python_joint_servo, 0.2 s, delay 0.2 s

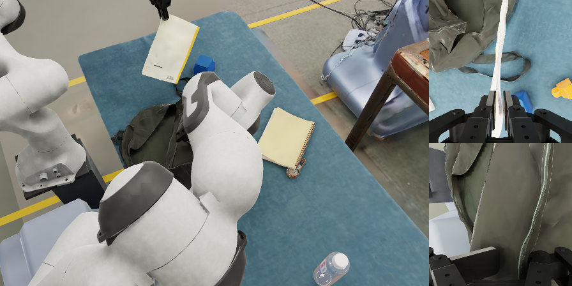R joints 131 -37 -104 -129 -8 119 -80, 370 23 157, -49 27 -83, 80 -25 -55, 0. L joints -77 -83 66 -119 56 82 96, 460 404 321, 5 -30 -95, -25 92 -30, 8. Camera 172 -516 1048, 25 48 -84, 89 -45 0
right.servo_j([2.286, -0.646, -1.807, -2.246, -0.146, 2.073, -1.396])
right.gripper.move(0.000)
left.servo_j([-1.346, -1.452, 1.151, -2.083, 0.982, 1.432, 1.671])
left.gripper.move(0.008)

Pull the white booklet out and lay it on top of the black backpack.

left.servo_j([-1.492, -1.444, 1.256, -1.808, 0.877, 1.327, 1.972])
left.gripper.move(0.000)
